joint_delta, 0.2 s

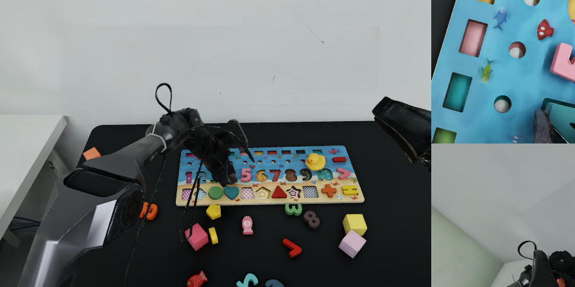R joints -3 65 -25 -53 -60 90, 301 -165 382, 76 64 12, 49 -44 -76, 39. L joints -20 151 -123 -26 53 67, 494 22 24, 9 -42 -90, -97 -24 2, 37. Camera 26 40 642, 68 2 -73, -3 -100 -5

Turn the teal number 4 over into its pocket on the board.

R500500500500500500501 L499504498501497496463
